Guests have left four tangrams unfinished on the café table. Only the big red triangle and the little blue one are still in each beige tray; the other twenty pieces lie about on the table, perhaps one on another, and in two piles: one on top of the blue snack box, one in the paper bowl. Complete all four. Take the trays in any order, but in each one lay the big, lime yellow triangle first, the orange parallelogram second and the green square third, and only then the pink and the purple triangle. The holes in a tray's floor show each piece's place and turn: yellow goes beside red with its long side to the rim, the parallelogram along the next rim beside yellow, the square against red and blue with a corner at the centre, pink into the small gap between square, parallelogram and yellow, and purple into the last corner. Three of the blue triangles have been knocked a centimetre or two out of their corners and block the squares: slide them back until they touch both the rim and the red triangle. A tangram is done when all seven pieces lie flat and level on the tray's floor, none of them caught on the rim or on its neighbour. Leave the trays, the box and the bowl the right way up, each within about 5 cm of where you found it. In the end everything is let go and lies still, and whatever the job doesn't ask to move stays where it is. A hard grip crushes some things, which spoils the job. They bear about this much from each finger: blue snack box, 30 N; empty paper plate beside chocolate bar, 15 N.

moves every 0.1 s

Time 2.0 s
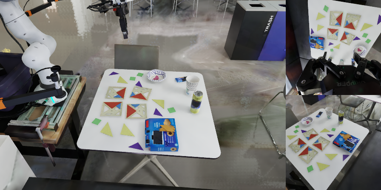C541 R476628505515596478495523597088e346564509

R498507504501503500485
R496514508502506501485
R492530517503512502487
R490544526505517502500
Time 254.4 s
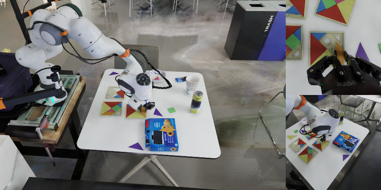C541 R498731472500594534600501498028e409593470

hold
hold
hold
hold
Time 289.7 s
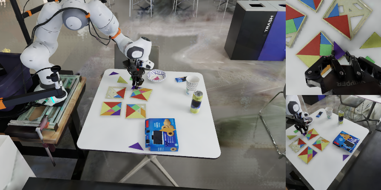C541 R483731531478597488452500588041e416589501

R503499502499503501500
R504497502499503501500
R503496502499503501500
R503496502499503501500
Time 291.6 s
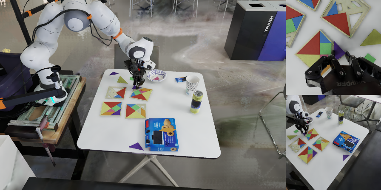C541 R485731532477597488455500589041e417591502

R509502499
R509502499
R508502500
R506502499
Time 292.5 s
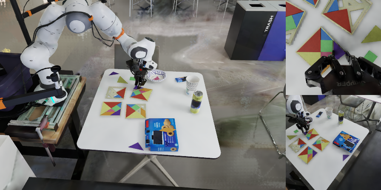C541 R488732532476597489456500590041e419593501

R501501498
R501501498
hold
hold
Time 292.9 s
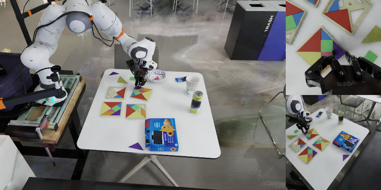C541 R488732532476596488455500589041e419593502

R501500499499498500500
R501499499
hold
hold
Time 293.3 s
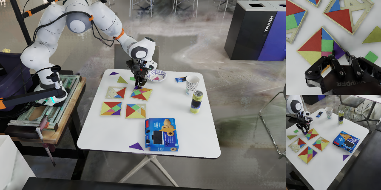C541 R488732532477596487454500589041e419593502

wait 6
R500499500500500500507
R500499500500500500507
R500499500500500500507
hold
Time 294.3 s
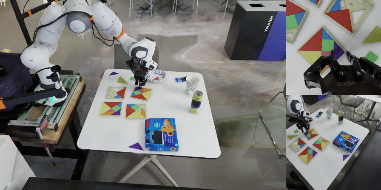C541 R488732532477596487453501589048e419593502

hold
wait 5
R501493501501500500505
R503487501501499500505
R514478510503493498500
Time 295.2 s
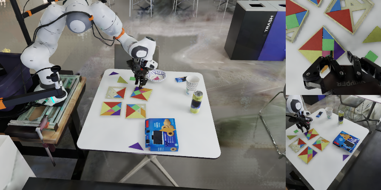C541 R490730532477596487452500588053e419593502

R523470518506488497500
R537473529508480495500
R547479536510474494500
R554489540511471493500
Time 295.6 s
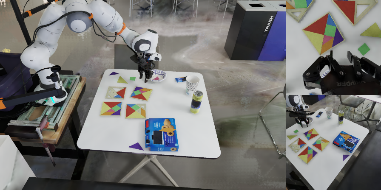C541 R500722540485598490435498576053e419593503

R559499542511469493500
R562511544510468492500
R565519545510468492500
R555532539508475493500
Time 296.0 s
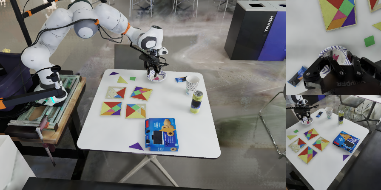C541 R516722551495600494413498550053e425601505

R545541532507481494500
R531540521506489496500
R521534513504494497500
R515521507503497497500
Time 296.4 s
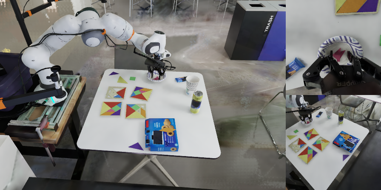C541 R522732557497600497408498538053e431612507

R513510504503498497500
R511503504502499497500
R509500504502499497500
R508501504502499497500
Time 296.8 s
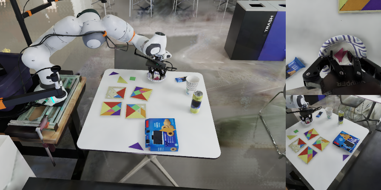C541 R524733557498600498407499537053e431614507

R506502504
R505503503
R503503501
R502502500
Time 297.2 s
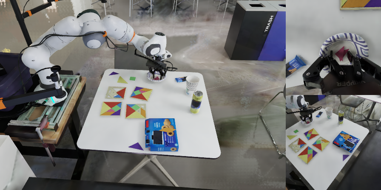C541 R525733558500600500407500537053e431614507

hold
hold
hold
hold
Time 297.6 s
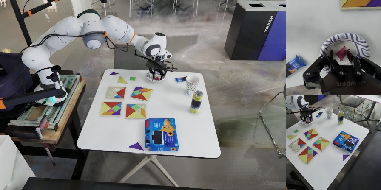C541 R525734558500600500407500537053e432614507

R500499500500501500473
R500500500500501500473
R499500500500500501476
R499500500500500501485
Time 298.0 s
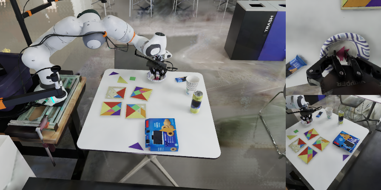C541 R526733558500600500407501537030e432614507

R498500500500500501494
R498501499
R498501500
R498501500
R498501499
R498501499
R498501500
R498501500
R499493500
R500486500500501501500
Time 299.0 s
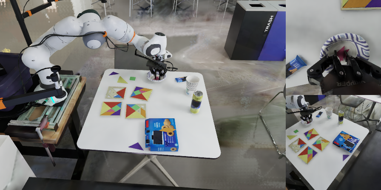C541 R526733557500600499407500537028e431614507

R495474488502513500500
R490462478503525500500
R479460459505542501500
R469462444506554501500
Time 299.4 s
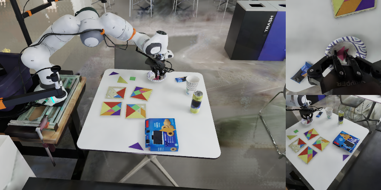C541 R525727552498600504420497560028e429609503

R461472434506561502500
R456481430506565503500
R453487431505566505500
R453490433505566506500
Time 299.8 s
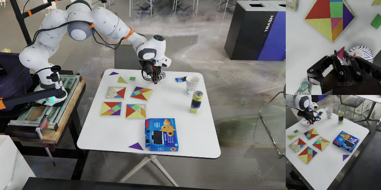C541 R517723531497599512472487595028e421597494

R454491435505566507500
R455491436505566508500
R456491436505566509500
R457491437504566511500
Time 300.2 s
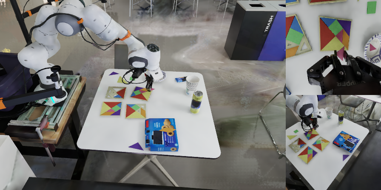C541 R508723512497598521538482591028e414590488

R457492437504566512500
R458493438504566514500
R459498438504565515500
R459502438505565517500
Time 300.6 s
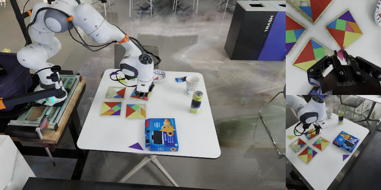C541 R499723492499596528587487547028e408586484

R462510448504556516500
R465517458504548515500
R474518477503531510500
R483518492502519506500
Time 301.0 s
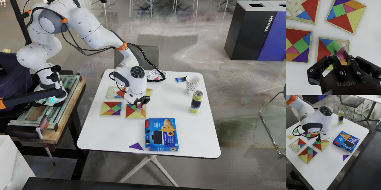C541 R491728478500595532600498506028e407586480

R490512501500509503500
R494507503499505501500
R496502502499504500500
R497500501499504500500
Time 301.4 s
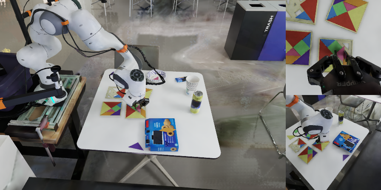C541 R490730478499594533600500503028e408587479

R497500501499504500500
R497500501499504500500
R496500502
R496499502
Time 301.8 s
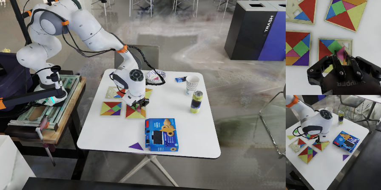C541 R490731478499594533600500500028e408587479

R496498502
R497497500
R498496499
R499496499
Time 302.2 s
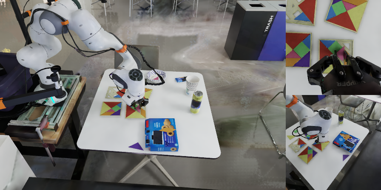C541 R489731479500595532600500500028e407586479

R499497499
hold
hold
hold
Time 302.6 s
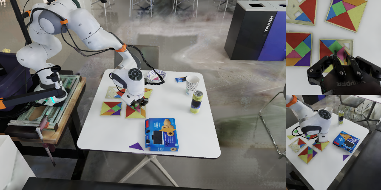C541 R489730478500595532600500499028e407586479

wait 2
R500502500
R500503500499499500500
R501504499
R501504498
R502504496
R503504495
R504504493
R505505490
R506505489
R506505489
R506505490
